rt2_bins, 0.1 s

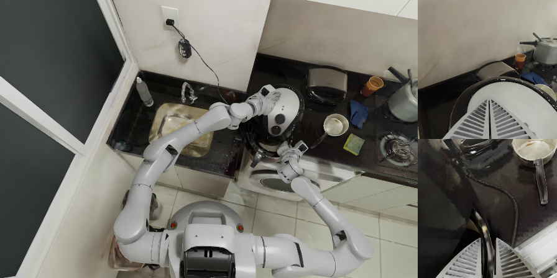R 520 -408 82, 65 -24 -72, -60 -74 -29, 19. L 664 -300 333, 61 -65 -45, -73 -68 0, 0. Camera 16 9 1289, 40 0 -92, 4 -100 1

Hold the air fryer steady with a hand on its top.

0 126 129 131 128 128 130 183 128 128 128 128 128 128 255
